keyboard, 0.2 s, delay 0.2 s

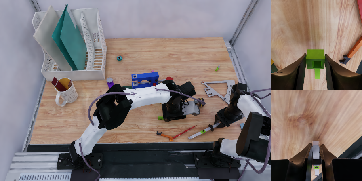R 393 895 364, 8 100 4, 40 0 -92, 12. L 148 878 394, 23 97 -2, 0 -2 -100, 28. Camera 920, -1 85 53, 100 1 0

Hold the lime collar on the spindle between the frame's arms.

R> x12 L> d4 f2 x28
